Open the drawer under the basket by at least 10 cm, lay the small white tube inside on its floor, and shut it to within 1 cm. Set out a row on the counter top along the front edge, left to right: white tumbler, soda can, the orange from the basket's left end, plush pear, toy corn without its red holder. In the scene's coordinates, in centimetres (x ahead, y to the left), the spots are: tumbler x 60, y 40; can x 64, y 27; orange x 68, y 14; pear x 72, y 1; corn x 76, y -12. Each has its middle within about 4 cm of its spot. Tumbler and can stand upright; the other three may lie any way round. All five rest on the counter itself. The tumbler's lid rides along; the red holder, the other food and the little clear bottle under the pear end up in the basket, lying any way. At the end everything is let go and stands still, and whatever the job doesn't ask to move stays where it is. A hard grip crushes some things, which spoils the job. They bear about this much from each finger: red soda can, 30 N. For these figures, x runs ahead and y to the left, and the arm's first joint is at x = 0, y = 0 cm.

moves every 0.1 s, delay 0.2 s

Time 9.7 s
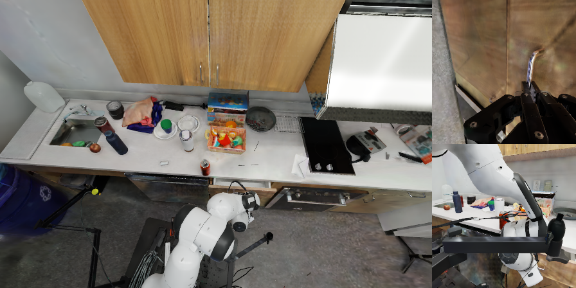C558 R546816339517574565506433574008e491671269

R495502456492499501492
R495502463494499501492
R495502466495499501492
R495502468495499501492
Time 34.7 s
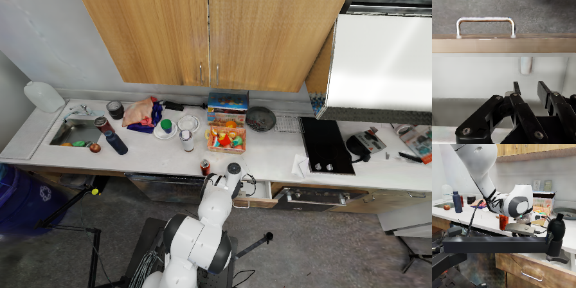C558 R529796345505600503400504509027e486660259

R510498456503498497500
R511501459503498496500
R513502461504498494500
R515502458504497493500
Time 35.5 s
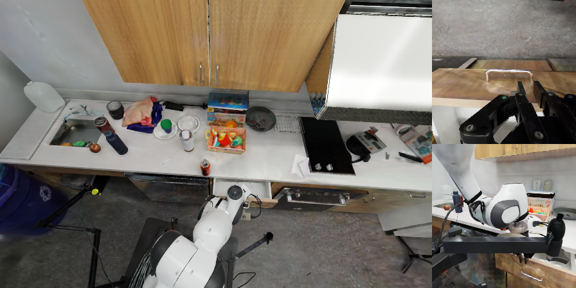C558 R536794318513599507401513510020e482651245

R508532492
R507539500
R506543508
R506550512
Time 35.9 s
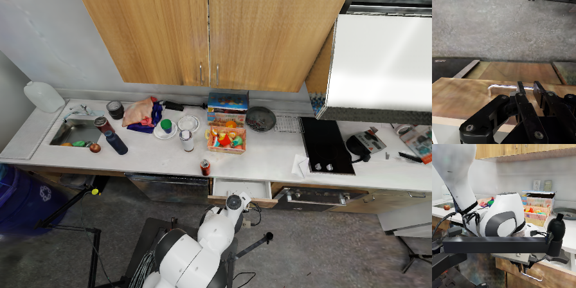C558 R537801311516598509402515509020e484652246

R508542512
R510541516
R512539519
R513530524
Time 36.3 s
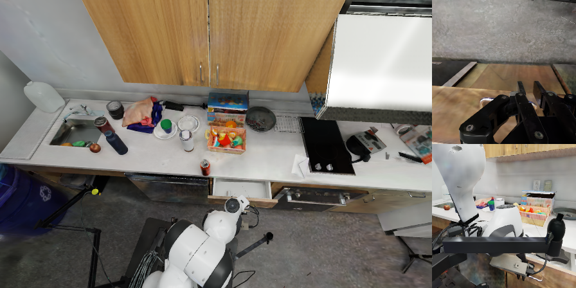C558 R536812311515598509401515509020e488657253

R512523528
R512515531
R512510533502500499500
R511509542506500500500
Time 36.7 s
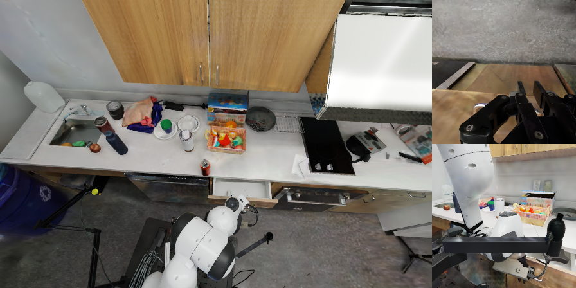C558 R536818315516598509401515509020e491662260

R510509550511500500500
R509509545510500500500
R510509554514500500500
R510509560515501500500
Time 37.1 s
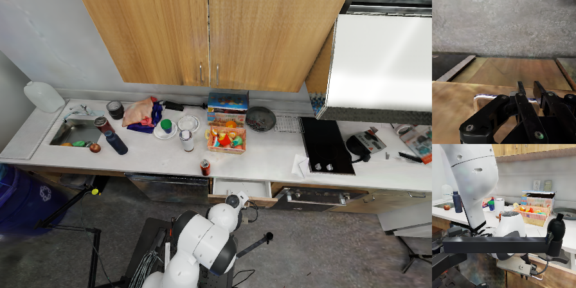C558 R538819322516598513402515509020e492665262

R510508555514501501500
R510509559516501501500
R510508560516501501500
R510508556515501500500
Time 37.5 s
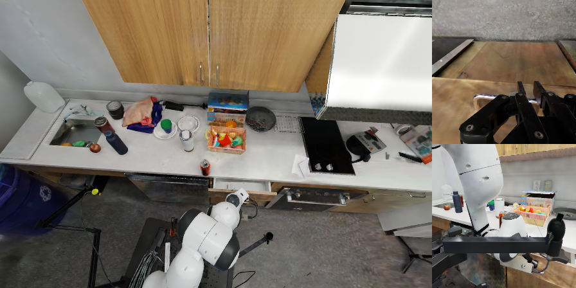C558 R538819332517596524402514510020e495669265

R510508553513501500500
R509508549511501500500
R509507544510501500500
R509506539509501501500
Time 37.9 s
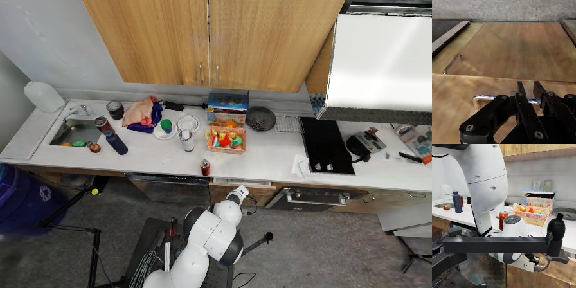C558 R539820343517592535402513511020e499674267

R509505535507501501500
R509505531505501501500
R509505529504501500500
R509504528503501500500
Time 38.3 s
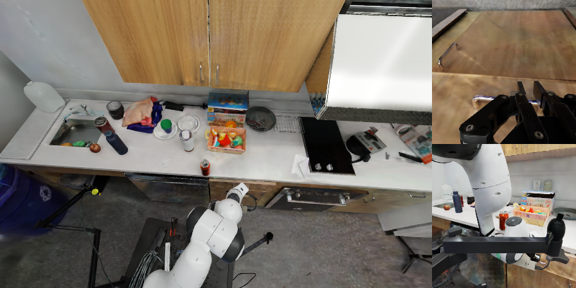C558 R539820349516590540402513512020e500677269

R508504527503502500500
R508504527503502500500
R508504524
R507504522
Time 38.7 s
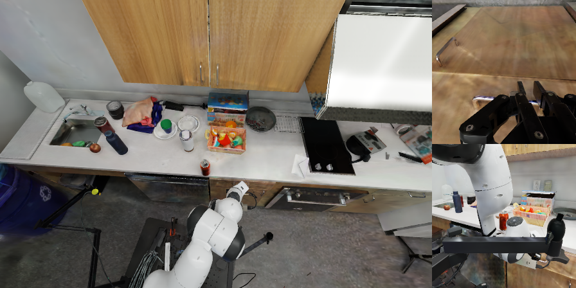C558 R540821352516590541402513512020e501678270

R507504519
R507504517
R507504516
R507504516
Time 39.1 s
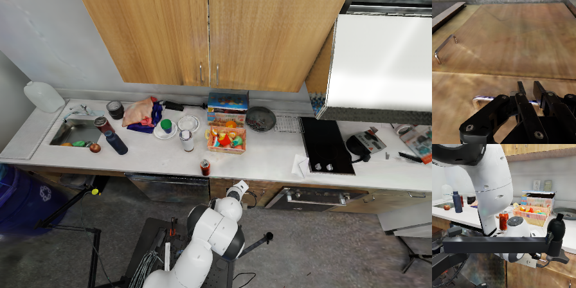C558 R540821354517589542402513512020e501679270

R506503515
R505502513
R504501510
R503500507
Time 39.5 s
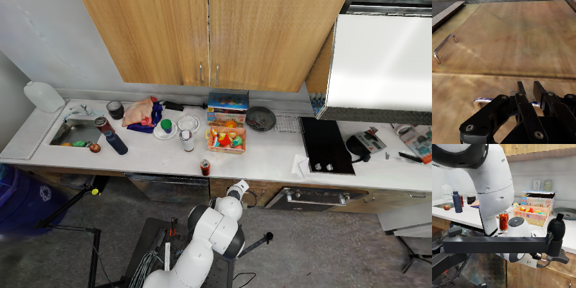C558 R541821356517589543402512514020e501681271

R503500503
R502500500
hold
R501498500
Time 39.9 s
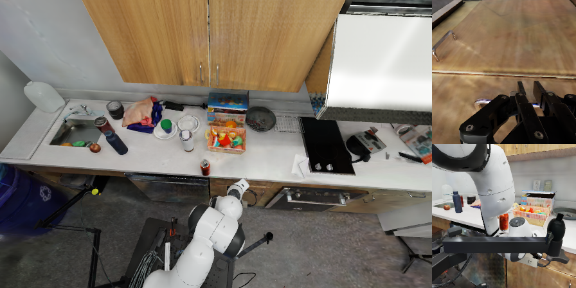C558 R542822358517589543402512514020e502682272

R501498500
R499487483492499503500
R497475467484498505500
R489459457481498505540
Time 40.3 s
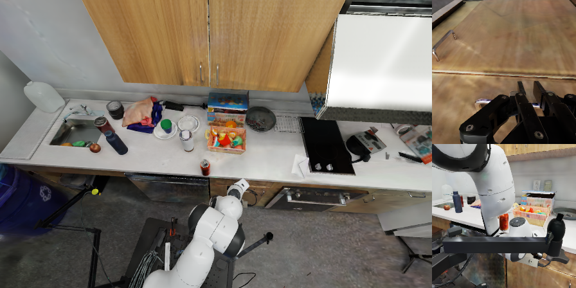C558 R542822358517589543402512514020e502681271

R481446449481498504540
R464438452486499501540
R464454458490499500540
R455455461493500499540
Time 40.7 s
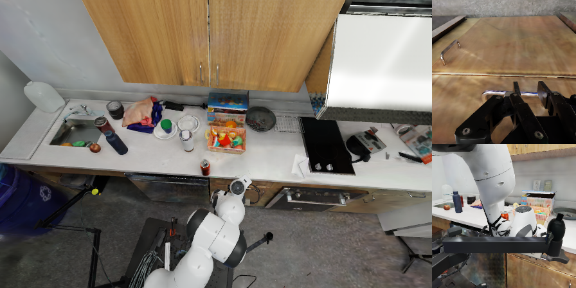C558 R541812354512594530401509511037e500673265

R450454462494502498537
R445448462495503498528
R442441462495503497519
R458455464496503497509
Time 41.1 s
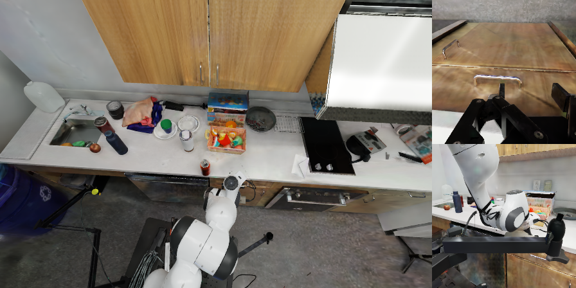C558 R530798351513595527401511509074e490660257

R459454463496504497500
R457455466496504497500
R449452470496504496500
R440451480500507496500
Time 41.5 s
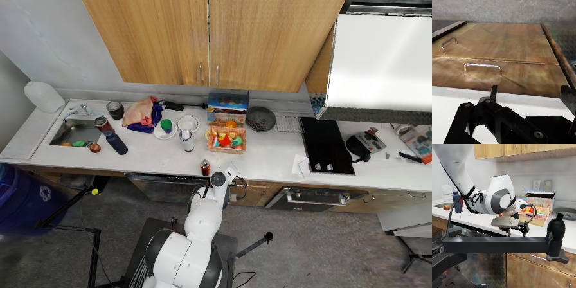C558 R517782349515595526401514508088e477651247

R436452486505511496500
R444463490507512496500
R454475492507512496500
R463484494507512496500
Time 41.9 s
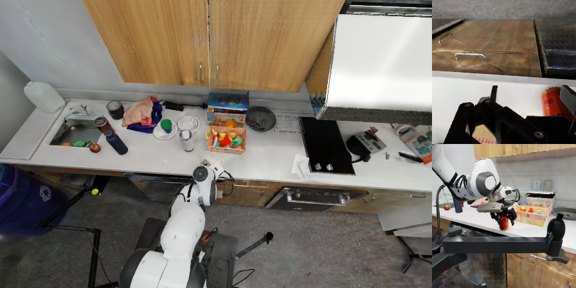C558 R499766351519594528402516513088e467645237

R477493492505511496500
R477495495505511497500
R476493499506511497500
R471490505507511496500
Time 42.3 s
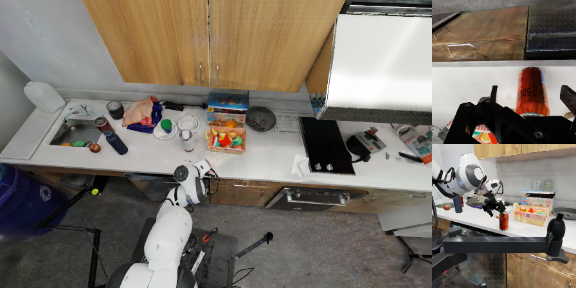C558 R485759355524591534404516522088e462644232

R477491503506509496500
R476491505506510496500
R476491507507510496500
R472490511508511496500
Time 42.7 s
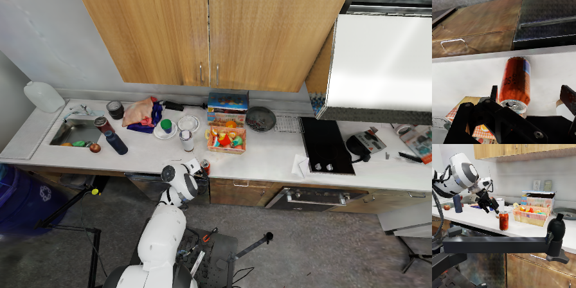C558 R475756359528588539406516530088e460644232

R478494508506509497500
R477495511506510497500
R477496515507510497500
R473496520508511497500
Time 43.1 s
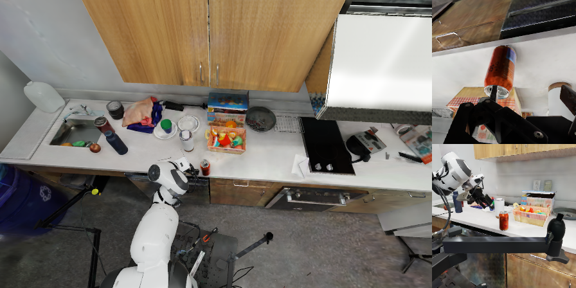C558 R466750363533584544409515538088e458644233

R478500516506509498500
R480502521507509498500
R482504527509509497500
R480504533510510497500
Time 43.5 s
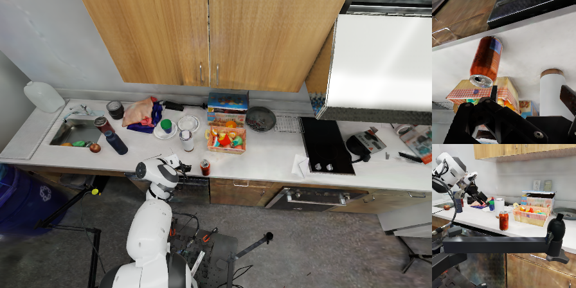C558 R456747369538580547413514546088e458645236

R484507527508508498500
R486510532510504498500
R490511537512499498500
R492513540514497498500
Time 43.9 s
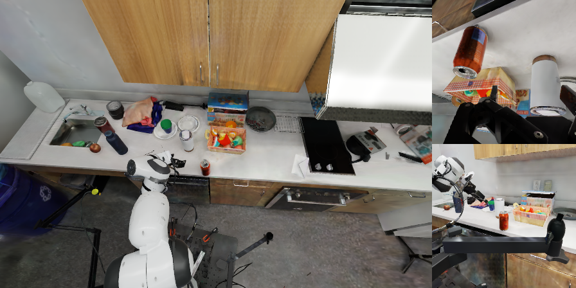C558 R449745378542574552416511553088e459647244

R495514531511498499500
R497516528509497500500
R498516525508497500500
R499515524508497500500
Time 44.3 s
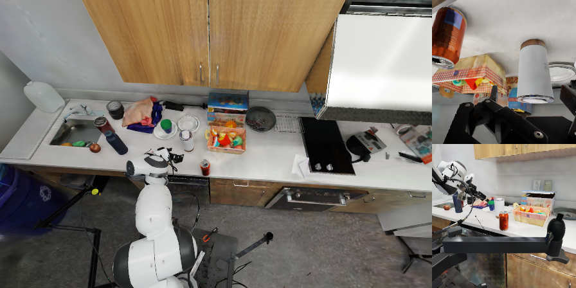C558 R446745388543566562415506552088e461651252

R499516521507497500500
R499516517506497500500
R499515513505497501500
R499515511504497501500
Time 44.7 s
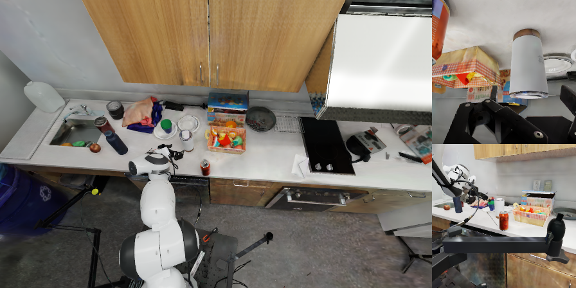C558 R445746396542561567414503551088e462654257

R499514509504497501500
R499514508503497501500
R499514508503497501500
R499514505502497501500
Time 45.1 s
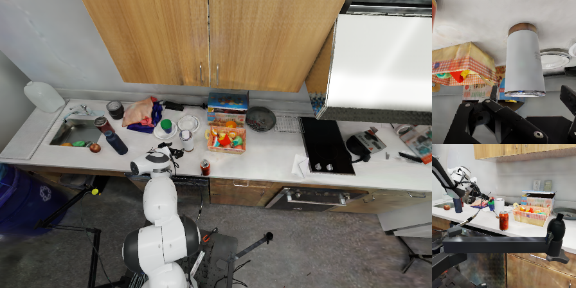C558 R445746400542558570413501550088e462656260

R499514502502497501500
R500513500
R500513498
R500512497
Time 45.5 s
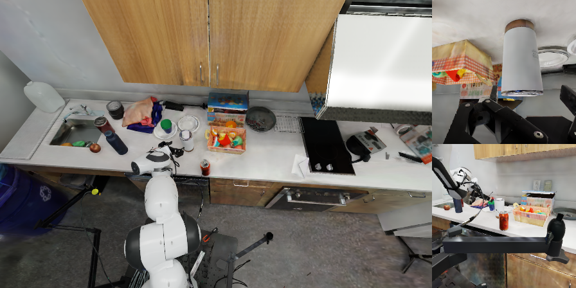C558 R445747402541556572413500549088e462657262

R500512497
R501512496
R501509495
R501505495
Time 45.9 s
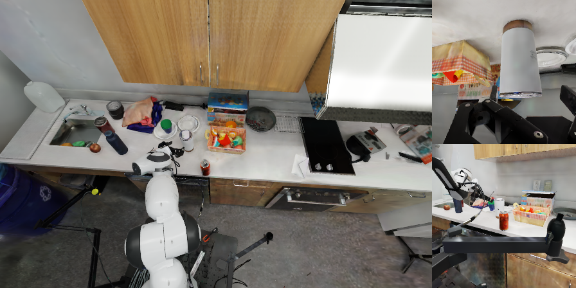C558 R444748403539556573412499548088e462657262

R500501496
R500498497
R501497498
R501497498
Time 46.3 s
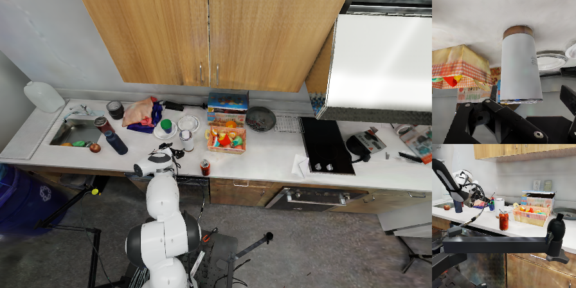C558 R444751402539556573412499547088e463657263

R501497498
R501497498
R501497498
R501498498
R501499498
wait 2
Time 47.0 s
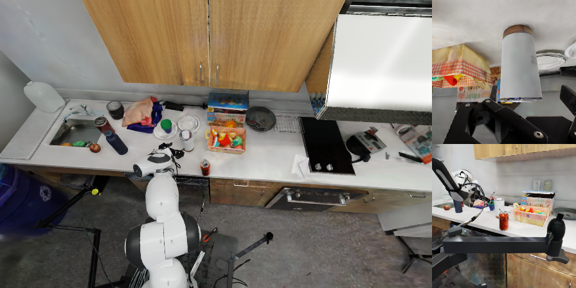C558 R444750402539556573412499547088e462657262

hold
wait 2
R505508512
R510516523
R514524534
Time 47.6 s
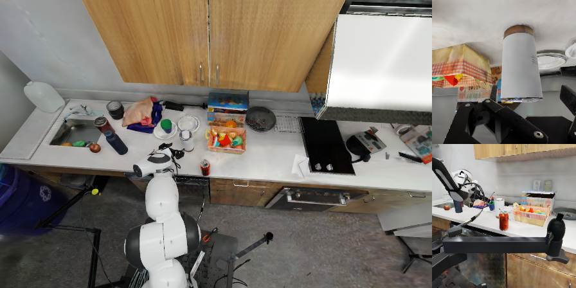C558 R445750401539556573412499547088e462657262

R514531543
R511533545
R508532544
R502524535
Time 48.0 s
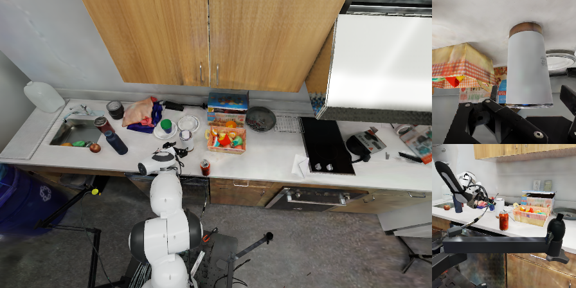C558 R450754406540556573412501548088e464660266

R501520532
R500517529
R501515527
R500513523
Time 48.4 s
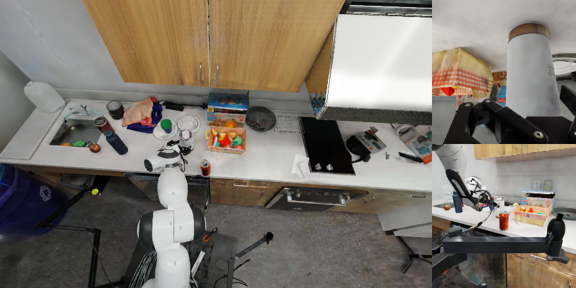C558 R453760413540556572413499549088e466666273

R500513521
R501512519
R502513519
R503513519
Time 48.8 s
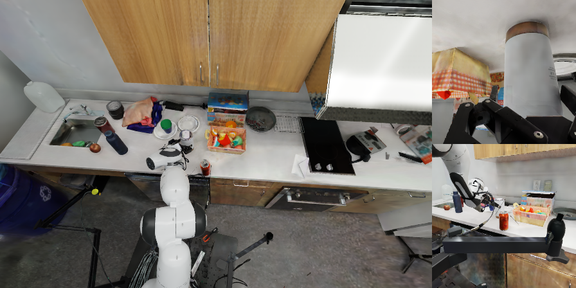C558 R454762417540556573413498549088e466669276

R503514519
R504514518499498498500
R502513516499498498500
R501511514498498498500
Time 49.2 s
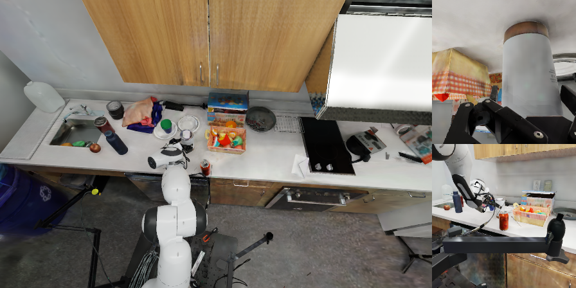C558 R455763419540556573413498549088e467671277

R500509512
R499507511
R499507510
R499507510
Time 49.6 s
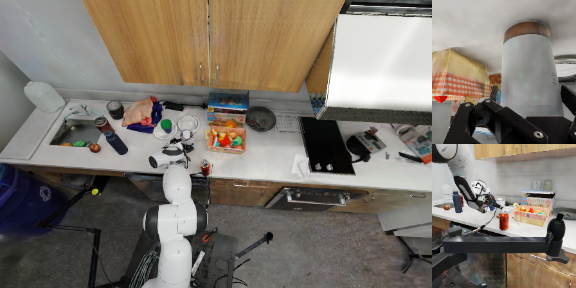C558 R456765420540556573413499549088e467673279

R499508509
R498507506
R498504504
hold
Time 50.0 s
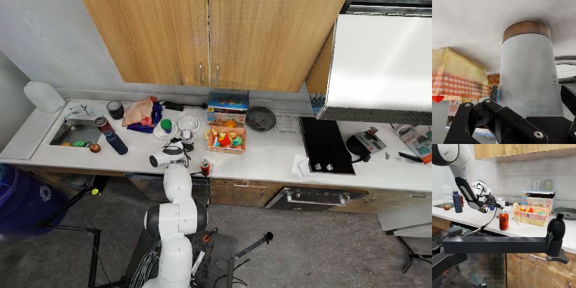C558 R456766422540556573412500548088e467674280

hold
R500498498
R500498498
R500499498
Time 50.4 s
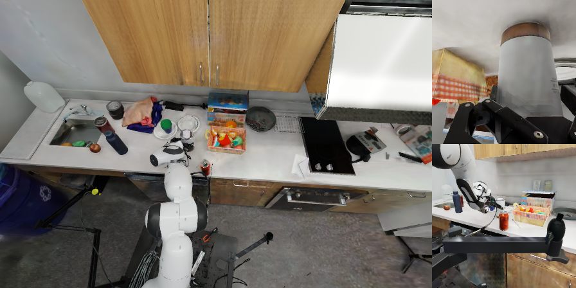C558 R456767423539556573412500547088e467676281

R500499498
R500499498
R500499498
R500499498
R500499498
R500499498
R500499498
R500499498
R501499498
R501499498
R501499498
R501499497
R501499497
R501500498
R501500498
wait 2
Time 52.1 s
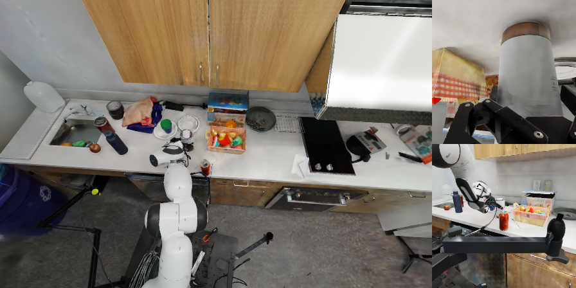C558 R455766423539556573412501547088e467675281

hold
hold
hold
R500500501501500501460
R500500501501500501460
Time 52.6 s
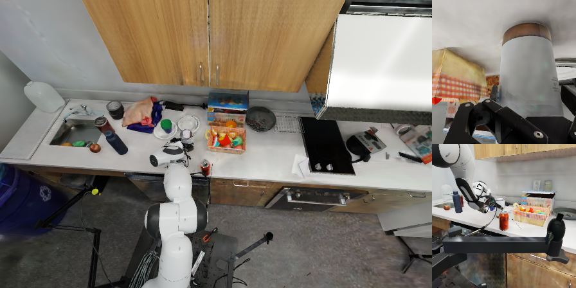C558 R456766422539556573412501547088e467675280

R500500501501500501460
R500500501501500501460
R500500501501500500460
R500500501500500500460
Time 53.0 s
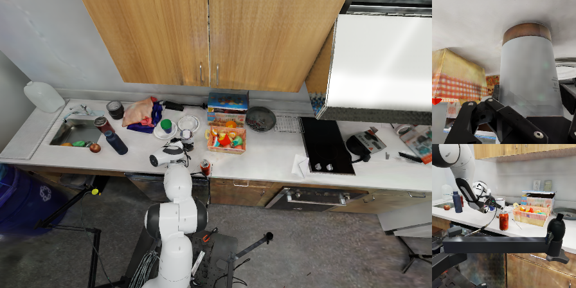C558 R456766422539556573412500547083e467675280

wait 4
R496486498
R493472495
R482471485500497500490
R472472475500495499490
R467478468500494498490
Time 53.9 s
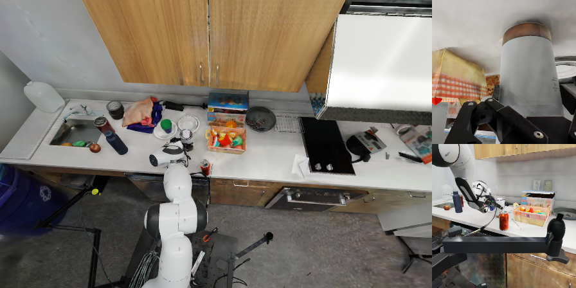C558 R455765422539557573412499547083e467674280

R465485463500494498490
R464488462500495498490
R464489463501495498490
R474488472501496498490
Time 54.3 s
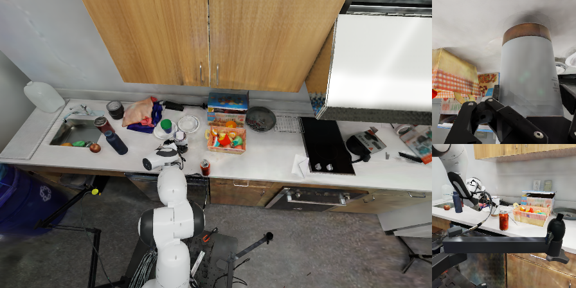C558 R445761415534557574409499542083e465668275

R475487473502496498490
R474486473503496498490
R470486471503495498490
R468487471503495498490
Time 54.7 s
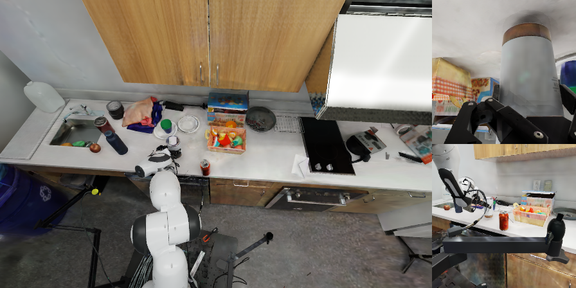C558 R435762406530558575407499538083e462664270

R470487474503495498490
R475486478503496498490
R483486485503498498490
R491490492503499498490
